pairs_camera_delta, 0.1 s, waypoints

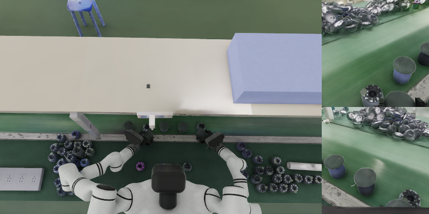R 255 168 1314, -35 -33 88, 87 -45 18, 60. L -80 177 1302, 41 -28 87, 81 56 -20, 59. Camera 1360, 1 -36 -93

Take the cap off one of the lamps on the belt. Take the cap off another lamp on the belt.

R: position x=-1 y=+82 z=-7 rotation rx=-0.4 ry=-0.8 rz=-1.6 grip=-18 | L: position x=+4 y=+76 z=-2 rotation rx=-0.4 ry=+0.7 rz=+1.7 grip=-18
